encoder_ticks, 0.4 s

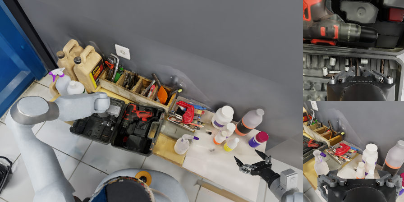R joints -145 49 111 122 56 -29 -46, 297 -452 298, 74 31 -60, 38 -93 -1, 102. L joints -37 -56 110 -86 -41 24 42, 486 229 26, 0 -1 -100, -99 13 0, 13. Camera 22 -46 1209, 48 3 -88, 8 -100 1
393,2610,3305,3434,2690,1721,1528,102,1632,1415,3301,1071,1584,2317,2528,13

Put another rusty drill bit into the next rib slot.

393,2610,3305,3434,2690,1721,1528,102,1641,1410,3303,1077,1586,2318,2523,0
